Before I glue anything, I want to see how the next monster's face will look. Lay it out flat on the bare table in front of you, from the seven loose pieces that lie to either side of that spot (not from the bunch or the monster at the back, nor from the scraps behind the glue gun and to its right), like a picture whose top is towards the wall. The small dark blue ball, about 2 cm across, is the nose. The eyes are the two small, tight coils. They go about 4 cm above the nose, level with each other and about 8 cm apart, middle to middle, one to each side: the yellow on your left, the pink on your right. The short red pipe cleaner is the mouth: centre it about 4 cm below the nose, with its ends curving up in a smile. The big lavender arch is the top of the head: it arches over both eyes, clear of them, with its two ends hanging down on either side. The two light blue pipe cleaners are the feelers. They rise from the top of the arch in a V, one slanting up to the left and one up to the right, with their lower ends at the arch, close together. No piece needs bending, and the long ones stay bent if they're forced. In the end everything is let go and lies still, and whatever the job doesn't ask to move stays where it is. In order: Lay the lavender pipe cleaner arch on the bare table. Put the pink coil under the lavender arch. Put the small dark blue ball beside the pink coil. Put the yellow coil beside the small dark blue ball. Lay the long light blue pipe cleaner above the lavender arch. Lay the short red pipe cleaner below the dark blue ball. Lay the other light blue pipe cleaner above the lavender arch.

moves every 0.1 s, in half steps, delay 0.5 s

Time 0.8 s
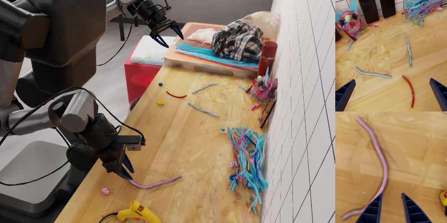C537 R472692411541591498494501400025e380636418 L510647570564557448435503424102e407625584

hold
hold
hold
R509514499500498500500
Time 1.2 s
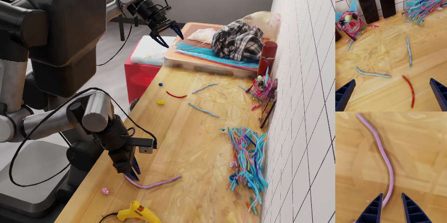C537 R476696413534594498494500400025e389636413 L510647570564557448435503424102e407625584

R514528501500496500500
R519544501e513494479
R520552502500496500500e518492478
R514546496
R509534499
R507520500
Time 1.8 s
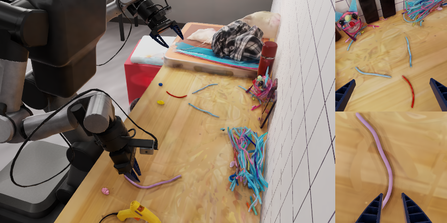C537 R477698413534594498495500400025e390636411 L510647570564557448435503424102e407625584

R505512504e506494487
R502506503e505494485
hold
hold
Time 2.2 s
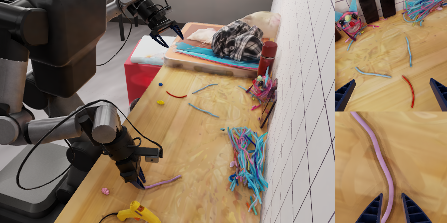C537 R481707413535594499497499400025e393635409 L510647570564557448435503424102e407625584

hold
R500500500500500500475
R500500500500500500475
R500500500500500500488
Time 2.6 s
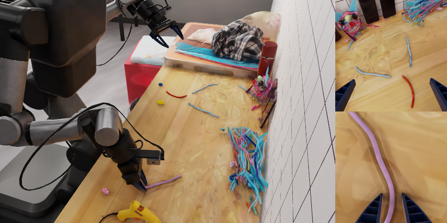C537 R481709413535594499498500400025e394635408 L510647570564557448435503424102e407625584

hold
hold
hold
hold
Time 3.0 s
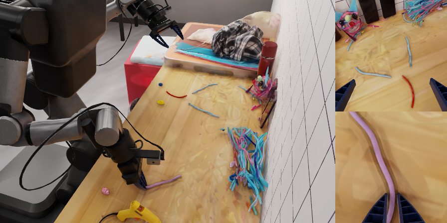C537 R481709413535594499498500400008e394635408 L510647570564557448435503424102e407625584

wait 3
R500488500
R500476500
R507452512500492500498
R511434524500482500498e518478459
R525438555501460497498e535472449
R532452579498440497498
R533470594499434498498
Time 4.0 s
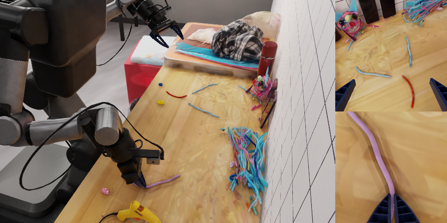C537 R481708413534594499498500400004e394634407 L510647570564557448435503424102e407625584

R533482594499436498498
R531492593500436500498e584472477
R531496598500436500498e593466481
R533500585496434498498
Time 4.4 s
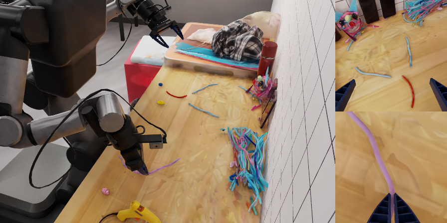C537 R483697421533594506518500402004e399631401 L510647570564557448435503424102e407625584

R531502590499436498498
R533508597500436500498
R533512597500436500498e599472544
R530524584500446500498e587472547
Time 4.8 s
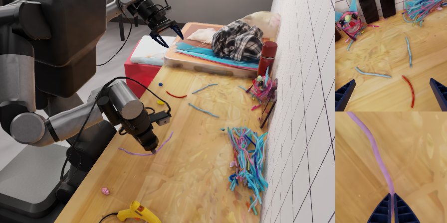C537 R489694441527594522560501420003e414628398 L510647570564557448435503424102e407625584

R526536566497454499498
R513544543500472500498
R507544524500488500498
R499536505
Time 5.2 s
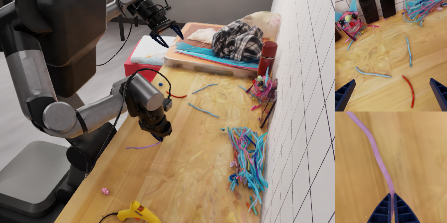C537 R495696460515594531590500457003e431624403 L510647570564557448435503424102e407625584

R499526505
R500516504
R498510504e504496500
R496504505e505494497
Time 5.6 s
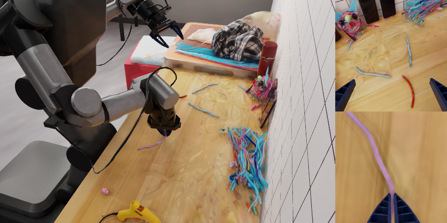C537 R499703471507594534599499483003e443621411 L510647570564557448435503424102e407625584

hold
hold
hold
hold
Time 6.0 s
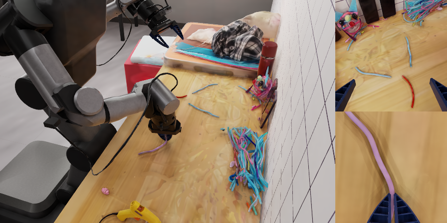C537 R499707472506594534599500484003e443622414 L510647570564557448435503424102e407625584

hold
hold
hold
R501498502500500500540
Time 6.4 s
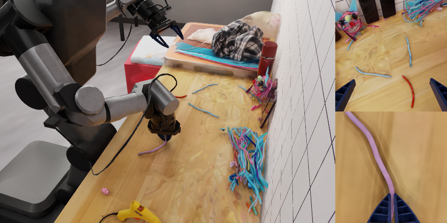C537 R499708471506594533599500484003e444622413 L510647570564557448435503424102e407625584

R500498500500500500540
R501490497500500500529
R498480492500500500509
R501464486
R502454483
R490446467500496500500
R479444452500490500500
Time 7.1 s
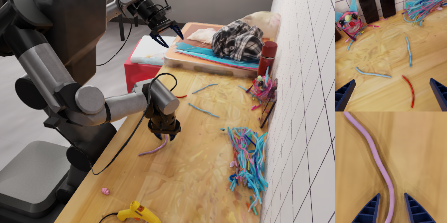C537 R499707472506594534599500484037e444621413 L510647570564557448435503424102e407625584

R458460423499478498500e473460421
R437476407499470498500e456454412
R425492391497466499500
R421496395500466500500
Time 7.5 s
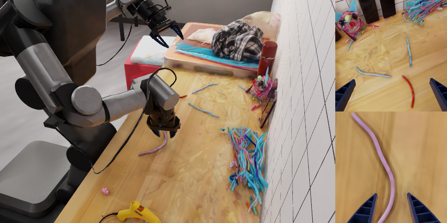C537 R498700469505594534599500485041e443619408 L510647570564557448435503424102e407625584

R423500394498468501500
R424502396498468501500
R422504397498466501500
R421504395498466501500
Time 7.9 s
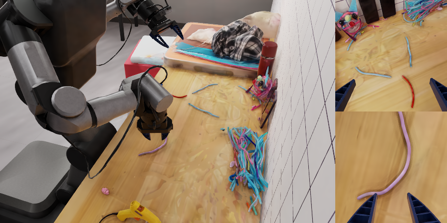C537 R488693454500594535600499503041e437612394 L510647570564557448435503424102e407625584

R422506397498468501500
R422510397498468501500
R434512414499474503500
R447514429499480503500
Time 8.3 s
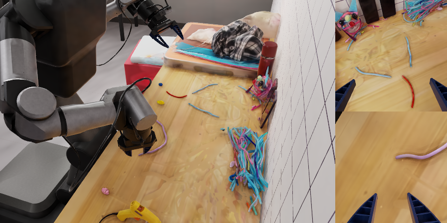C537 R472692434491594533596499529041e424604381 L510647570564557448435503424102e407625584

R467510455500488500500e485478490
R478508469500494500500e491482492
R488504484
R498502492
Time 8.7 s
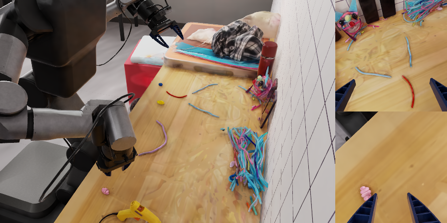C537 R457694414483594530585499552041e414597375 L510647570564557448435503424102e407625584

hold
hold
hold
hold
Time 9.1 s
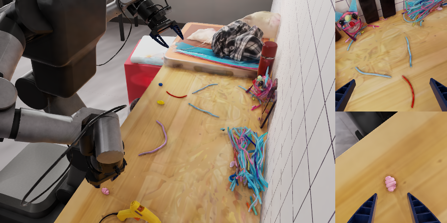C537 R451696406480594528580499559041e410593373 L510647570564557448435503424102e407625584

R499510503498486501500
R500520504498474501500
R499540514500468500500
R495554515500468500500
R490548515501482502500
R493536511
R494524506
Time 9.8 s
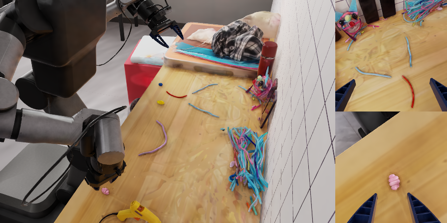C537 R450697405478594526576500565041e411595373 L510647570564557448435503424102e407625584

R494516506
R498508504
hold
hold
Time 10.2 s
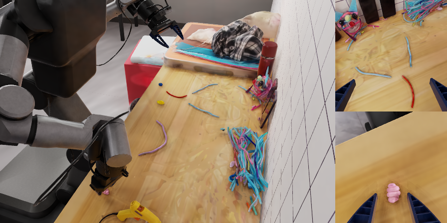C537 R449706407474594522565500576041e415601376 L510647570564557448435503424102e407625584

hold
hold
R500500500500500500494
R500500500500500500494
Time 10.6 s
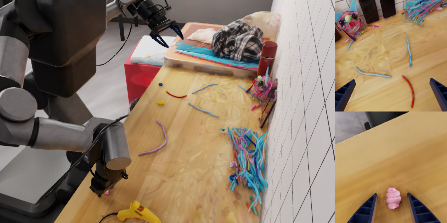C537 R449708408473594522565500576041e415602377 L510647570564557448435503424102e407625584

R500500500500500500488
R500500500500500500488
R500500500500500500488
R500500500500500500488
R500500500500500500488
R500500500500500500490
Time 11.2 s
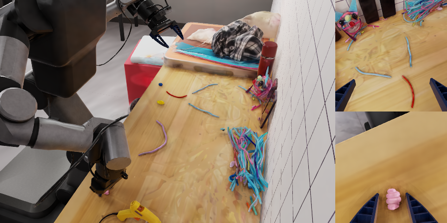C537 R448708408473594522564500576034e415603377 L510647570564557448435503424102e407625584

R500500500500500500490
R500500500500500500494
R500500500500500500494
R500500500500500500494
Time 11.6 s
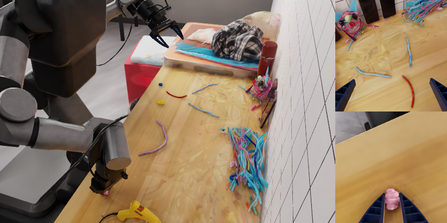C537 R448708408473594522564500576019e415603377 L510647570564557448435503424102e407625584

R500500500500500500504
hold
hold
R500488500
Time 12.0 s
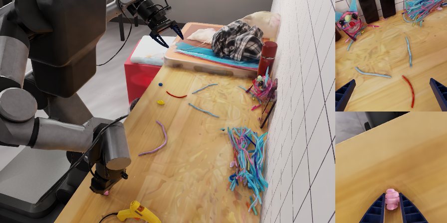C537 R448708408473594522564500576018e415602377 L510647570564557448435503424102e407625584

R500476500
R507454508
R516438516501504497500
R536440551501510497500
R549450576499516498500
R562468598501516497500
R563480600501516497500
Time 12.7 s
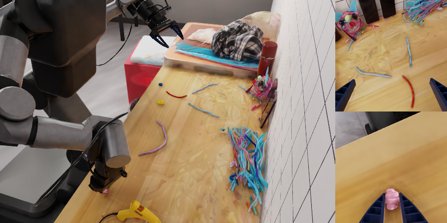C537 R448705409473594522565501576018e415601377 L510647570564557448435503424102e407625584

R560490604501518497500e567518535
R557496603502518499500e569514539
R558500600502516499500
R560502599501518497500
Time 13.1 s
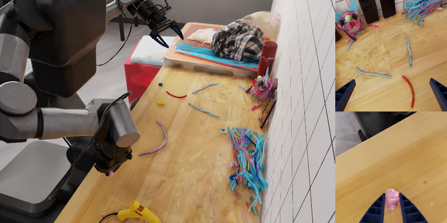C537 R454695420475594524572501569018e419599377 L510647570564557448435503424102e407625584

R558510600499518498500
R556516601500518500500
R546528584502516499500
R537540564502512499500e536516555
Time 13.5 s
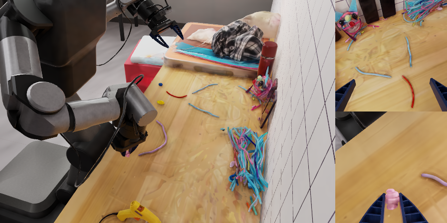C537 R466694440480594528582501558018e431604384 L510647570564557448435503424102e407625584

R519544533498508501500e525510539
R510542513
R504532502
R500524500
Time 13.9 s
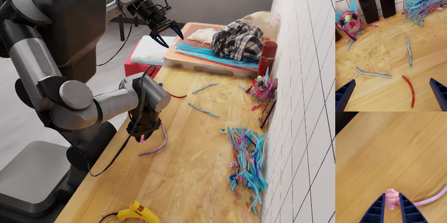C537 R478697460484594530589500546018e442610397 L510647570564557448435503424102e407625584

R500514500
R499510498
R500504500
hold
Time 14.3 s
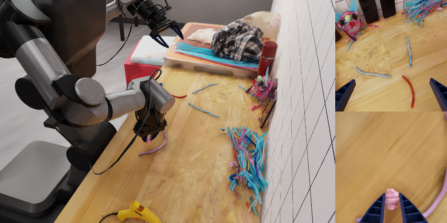C537 R482705467486594531591500542018e446613404 L510647570564557448435503424102e407625584

hold
hold
R499500498500500500514 L500500500500500500460
R499500498500500500511 L500500500500500500460
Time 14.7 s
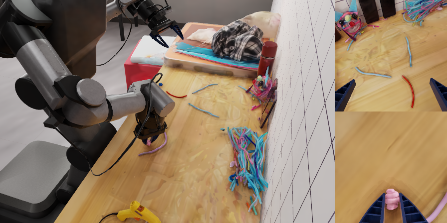C537 R482707467486594531591500541018e446614406 L510647570564557448435503424102e407625584

R502490496500500500507 L500500500500500500460e484474521
R503480494 L500500500500500500469e482466524
R508464486 L496504500501500502482
R512452484 L500500500500500500493
R510442469502506499500 L495508503503506505500
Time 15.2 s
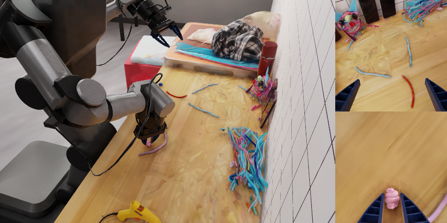C537 R482708467486594531591500541025e446614406 L510647570564557448435503424079e406625584

R505434458502512499500 L486518508508512509500e500454544
R492438426499526498500 L472538516516522516500e507436560
R480440410499538498500 L462556522521530525500
R467450394500544500500e416444407 L460570523524532525500
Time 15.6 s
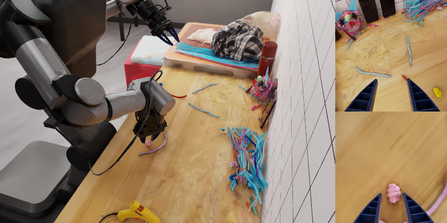C537 R482703465485594531591501542029e446612403 L509647570563558448435503424040e405621587

R467456394500546500500e408442417 L463576524525532523500
R464460389499546498500 L465580520523528519500e529444543
R463460392499546498500 L469580518523526517500e528444541
R459462390498548501500 L462588518523524517500
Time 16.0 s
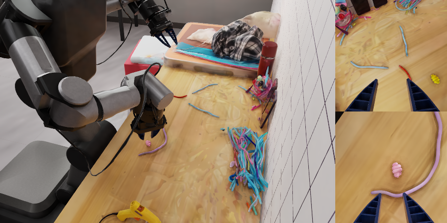C537 R481691455490594533596500529029e440605392 L506652572552566446426504433039e407615594

R462462390500550500500 L466588517521524513500
R461466389500550500500 L471586514519522512500
R460468387498548501500 L476586514519520510500e531494510
R466476404497540502500 L478574510516516507500e526494508
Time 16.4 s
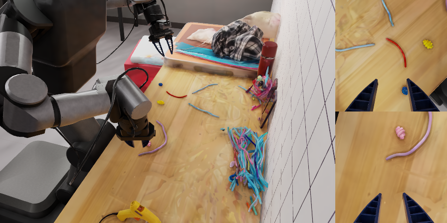C537 R475682434502594535600500496029e422593376 L499667576530581450413503451039e414608602

R470482420497534502500 L478560510513514506500
R481490451500522500500 L485540506509508504500
R487494466497514499500 L491524505505506501500
R495498484498506501500 L493512504
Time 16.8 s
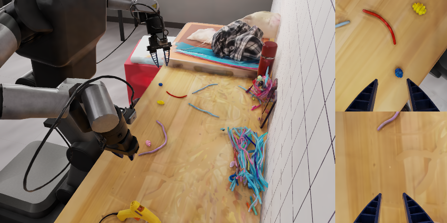C537 R468675412514593533592500462029e404578369 L493684580515590460406501466039e419606604

R497498495 L495506503
L495504503
L495504503
L495504503
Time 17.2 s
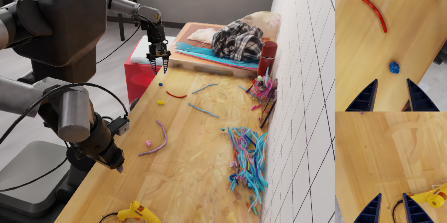C537 R463672399520594528583500444029e396567369 L491695581509594466403500474039e423607605

L495504503
L495502503
hold
hold
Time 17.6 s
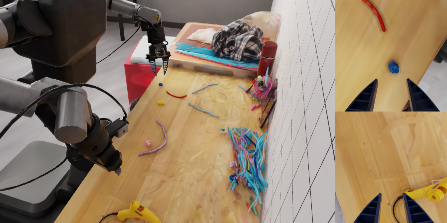C537 R462672398519594528582500442029e396566370 L490695582509594467403500475039e423607605

hold
hold
hold
L500516496
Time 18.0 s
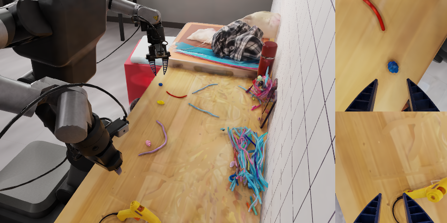C537 R462672398519594528582500442029e396566370 L490696582509594467403500475039e423606605

L500530493
L504544484
L507552480
L505544481
L504532484
L504518491
L502512492
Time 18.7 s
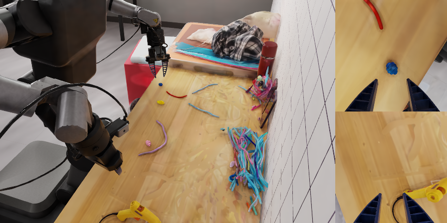C537 R462671398519594528582500442029e396566370 L490700581508594467403500475039e424608604

L502506496
L502502496
L502500496
L502500496
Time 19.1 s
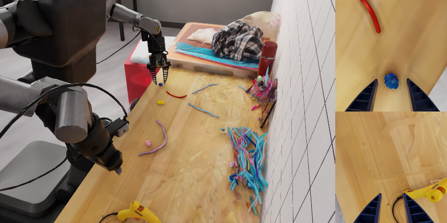C537 R462671398519594528582500442029e396566370 L490708579508594467403500475039e425613602

L502500496
hold
hold
hold
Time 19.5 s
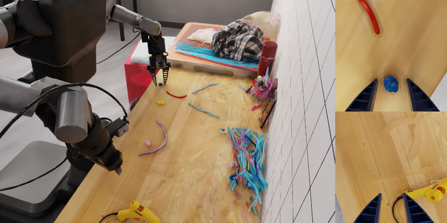C537 R462671398519594528582500442029e396566370 L491709578508594467403500475039e426614601

L500500500498498501494
L500500500498498501494
L500500500500500500488
L500500500500500500488
L500500500500500500488
L500500500500500500488
L500500500500500500488
L500500500500500500491
L500500500500500500494
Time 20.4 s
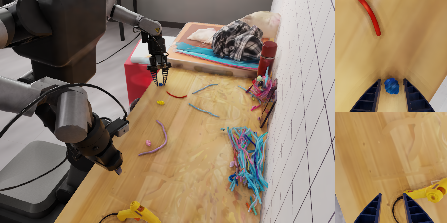C537 R462671398519594528582500442029e396566370 L491709578509594467403500475027e426614601

L500500500500500500494
L500500500500500500504
hold
hold
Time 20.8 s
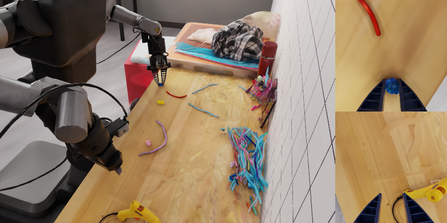C537 R462671398519594528582500442029e396566370 L491709578509594467403500475017e426614601

hold
L500486500
L500474500
L497456488
L493442472
L489448433500506500500
L482460402502508499500
